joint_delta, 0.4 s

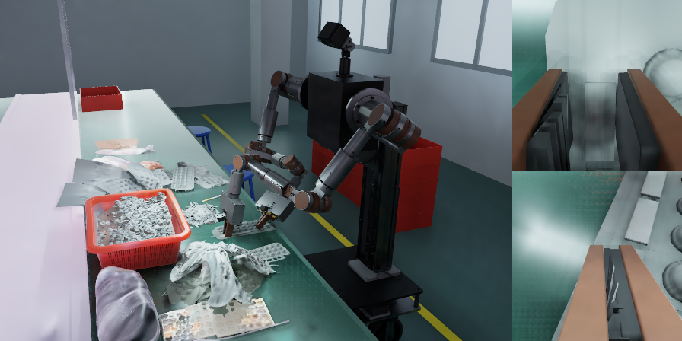R joints -66 103 19 -81 -31 76 68, 348 87 25, 77 30 -56, 36 -93 0, 0. L joints -123 -99 145 -77 -13 98 -70, 480 92 19, 18 1 -98, 4 -100 -1, 15. Camera 938 1681 876, -32 -88 -34, -94 34 0

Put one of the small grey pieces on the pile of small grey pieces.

L502500501503501495501501
